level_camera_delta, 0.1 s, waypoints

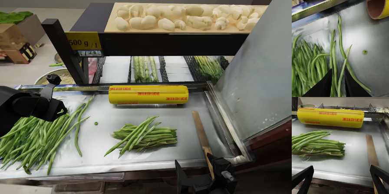R 150 395 77, -17 48 86, 98 0 20, 99. L -298 403 244, 9 91 41, 95 4 -30, 21. Camera 523, 2 79 62, 100 -3 0

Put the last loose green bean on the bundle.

R500500500500500500501 L439503504502494504501
